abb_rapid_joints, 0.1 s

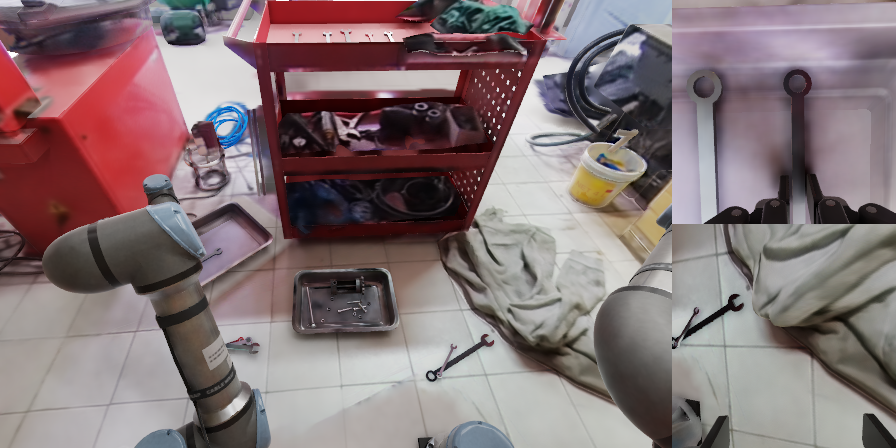R joints -143 -99 -87 -103 103 -56, 223 -717 271, 0 38 -93, 0 -93 -38, 88. L joints -64 -126 -88 -56 93 -105, 653 490 17, -4 5 -100, 76 66 0, 16. Camera -106 -15 959, 69 -3 -73, -3 -100 1
T_ROB_R: MoveAbsJ [-143.1,-98.5,-86.9,-102.7,103.3,-55.5], vmax, fine, tool0;
T_ROB_R: g_MoveTo 87.6;
T_ROB_L: MoveAbsJ [-64.0,-126.4,-88.2,-56.3,93.2,-105.2], vmax, fine, tool0;
T_ROB_L: g_MoveTo 15.6;

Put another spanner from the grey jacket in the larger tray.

T_ROB_L: MoveAbsJ [-64.0,-126.1,-88.0,-56.7,93.2,-105.2], vmax, fine, tool0;
T_ROB_L: g_MoveTo 15.1;
